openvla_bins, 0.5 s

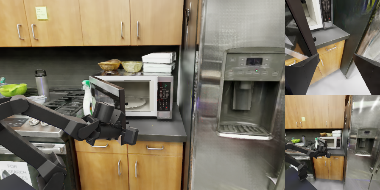R -66 157 750, 52 17 84, 83 15 -54, 74. Camera 501, -1 -96 -28

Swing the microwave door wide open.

129 125 118 129 135 129 254
